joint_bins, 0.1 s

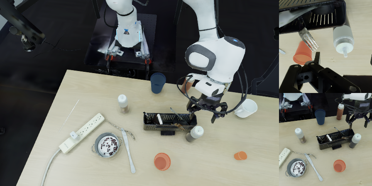R joints 71 28 -33 -115 -17 157 61, 558 401 199, 46 -5 -89, 9 100 -1, 87. Camera 817 164 893, -46 -5 -89, -11 99 0

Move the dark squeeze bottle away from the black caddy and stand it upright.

128 128 128 128 129 129 128 254
